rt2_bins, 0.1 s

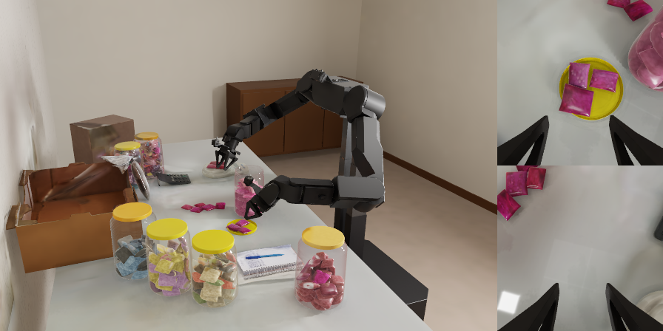R 446 -218 103, 46 22 -86, 40 -92 -2, 49. L 472 249 87, 39 -49 -78, -78 -63 0, 63. Camera 981 1630 809, -32 -88 -34, -94 34 0

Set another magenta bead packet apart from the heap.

0 134 149 126 129 126 151 127 128 128 128 128 128 128 94
